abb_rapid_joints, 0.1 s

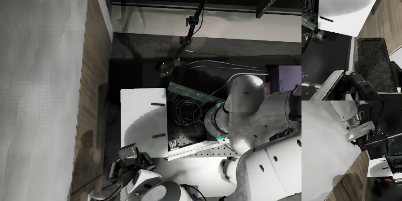R joints -4 -24 40 -138 -21 105 110, 373 134 359, 17 -58 -80, 94 34 -4, 50. Camera 307 88 1312, 0 -13 -99, -100 -2 0
MoveAbsJ [-3.7,-24.3,40.2,-137.5,-21.4,105.1,109.6], vmax, fine, tool0;
g_MoveTo 50.0;

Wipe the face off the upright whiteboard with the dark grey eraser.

MoveAbsJ [-8.9,-13.0,46.7,-140.0,-21.1,107.6,130.2], vmax, fine, tool0;
g_MoveTo 9.7;
